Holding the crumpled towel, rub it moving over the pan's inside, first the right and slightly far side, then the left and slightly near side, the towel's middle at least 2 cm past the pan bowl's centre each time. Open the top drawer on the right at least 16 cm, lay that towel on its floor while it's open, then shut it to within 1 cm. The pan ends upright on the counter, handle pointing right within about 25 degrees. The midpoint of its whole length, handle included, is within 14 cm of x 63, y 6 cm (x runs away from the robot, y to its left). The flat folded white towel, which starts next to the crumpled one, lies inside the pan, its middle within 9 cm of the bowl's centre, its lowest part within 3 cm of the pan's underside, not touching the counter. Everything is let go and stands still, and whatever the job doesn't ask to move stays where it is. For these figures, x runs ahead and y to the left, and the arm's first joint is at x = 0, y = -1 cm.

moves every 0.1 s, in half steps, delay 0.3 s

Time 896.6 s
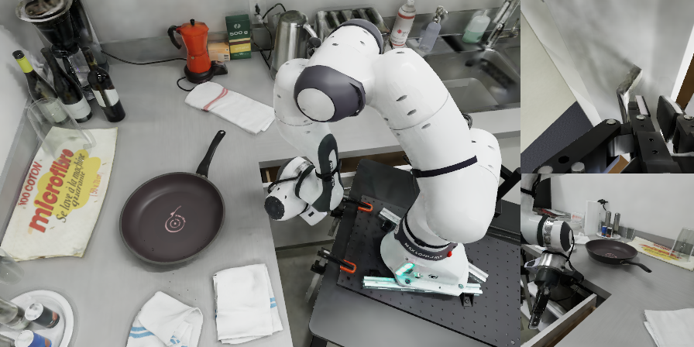C554 R559757422557559557505428570010e537602381

R460470565496508534500
R461482562499510535500
R458494561498514538500
R462512552497522540500
R473526547497528540500
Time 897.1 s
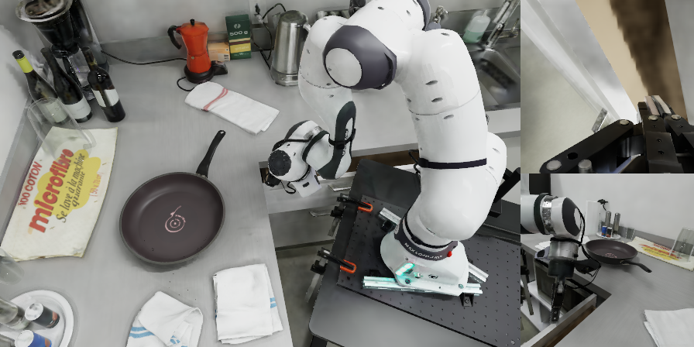C554 R549751433542577547529439574000e550590386

R483544536495532537500
R490558528492534536500
R492564523494536535500
R494564522493534533500
R494550515495532528500
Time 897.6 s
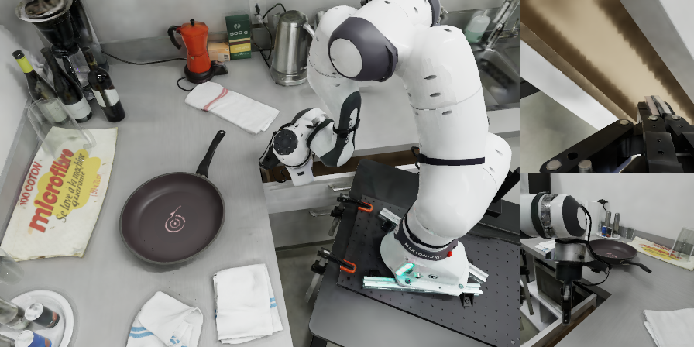C554 R543754437529588538554452569000e554591391

R496534509495528523500
R496518502495524516500
R496506493496520514500
R498502480493520513500
R498502467492522511500
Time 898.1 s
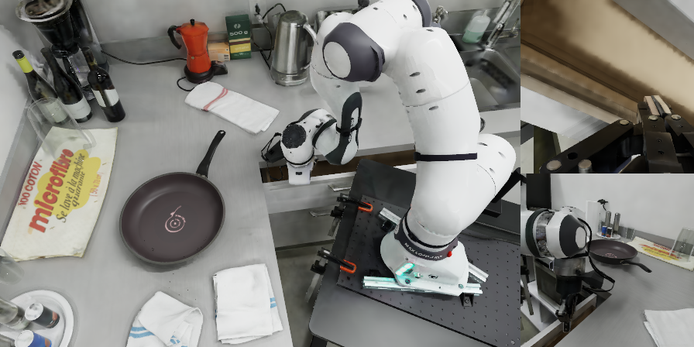C554 R542764436521594527575467557000e554598398

R499500453488524511500
R502500437487526509500
R504500427485526510500
R504496420485526510500
R504494420485524510500
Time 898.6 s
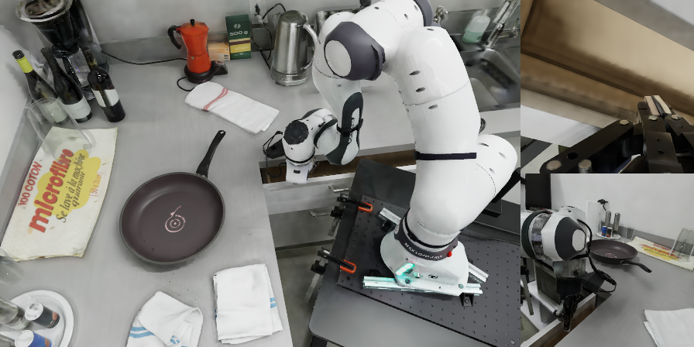C554 R541764433518596523583473548000e555599400

R503494426485522510500
R502494437489520508500
R501494447490516507500
R502492458492514507500
R501492463492514507500
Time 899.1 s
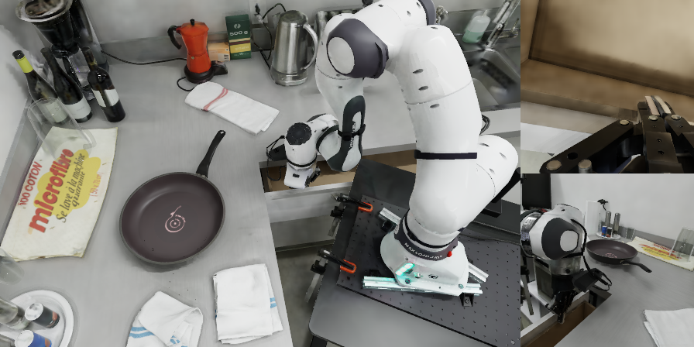C554 R540765423516598514590480538000e556598400

R501492468492512507500
R501492472494512506500
R501492472493510504500
R503492471493510504500
R502492474495508503500
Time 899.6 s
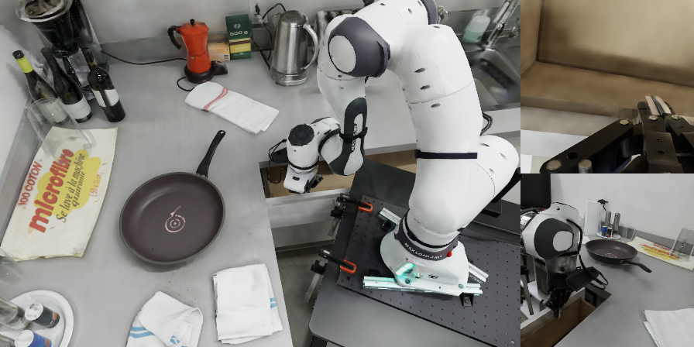C554 R540765417514599509593484532000e557597400

R505492479
R504492482
R504492486
R502492487
R503492489
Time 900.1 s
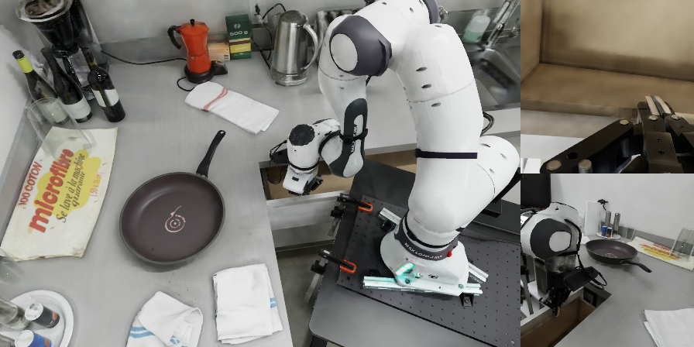C554 R540765415513599507595485529000e558597400

R502492492
R503492496
R503492501
R503492505
R502494508
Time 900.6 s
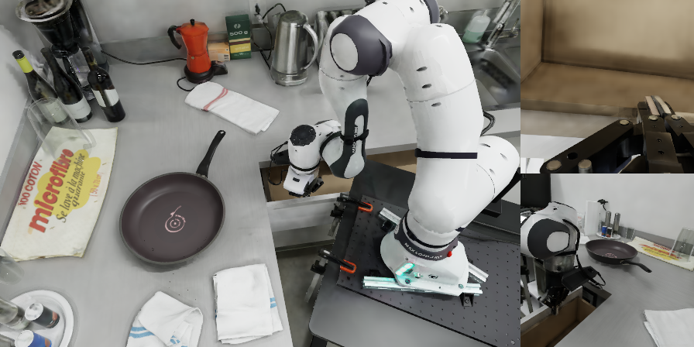C554 R540765413513599505595487528000e558597400

R502498508
R502500508
R502502508
R502502508
R502502508
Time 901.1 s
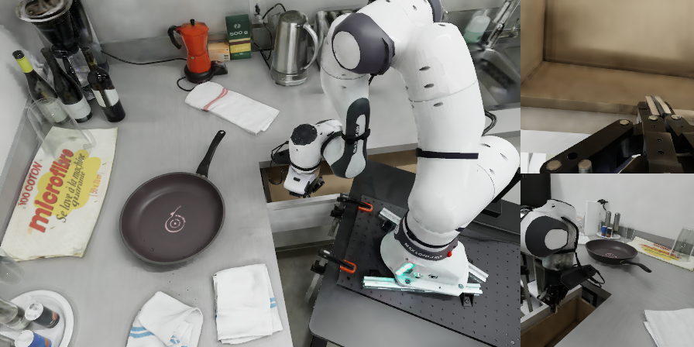C554 R540764413512599505595487528000e559596400

R502502508
R501502506
R496488509502504499500
R491476509503508501500
R476440511503522501500
R466408509503532501500
R455380502503540501540
R451364495504544500540
R445362482504546500540
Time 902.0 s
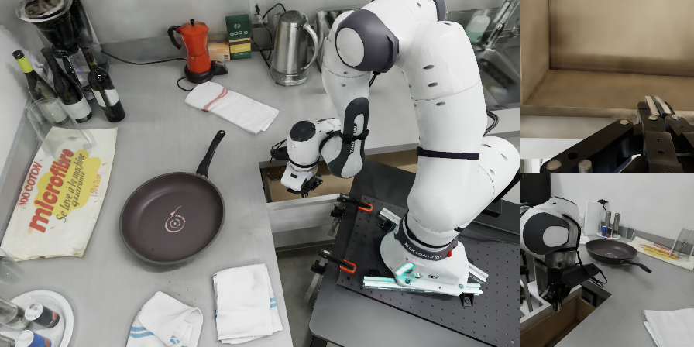C554 R537761414511599504597488520000e561593398

R440366473504546500540
R434372467504548500540
R430376467504548498540
R428382464504550500538
R424386461504552500528
